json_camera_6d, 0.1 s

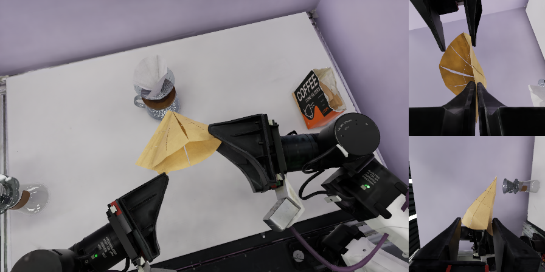R 18 6 414, -99 10 -5, -1 32 95, 48. L -65 76 418, 83 -50 25, -14 24 96, 1. Camera 781, 0 -32 -95
{"right": {"position": [0.018, 0.006, 0.414], "rotation": [-0.111, -0.942, 0.317, -0.012, 0.321, 0.947], "gripper": 0.048}, "left": {"position": [-0.065, 0.076, 0.418], "rotation": [0.536, 0.835, -0.129, -0.143, 0.240, 0.960], "gripper": 0.001}}

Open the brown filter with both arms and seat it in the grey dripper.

{"right": {"position": [0.021, -0.001, 0.400], "rotation": [-0.098, -0.946, 0.310, -0.026, 0.314, 0.949], "gripper": 0.049}, "left": {"position": [-0.065, 0.075, 0.420], "rotation": [0.536, 0.834, -0.130, -0.141, 0.239, 0.961], "gripper": 0.000}}
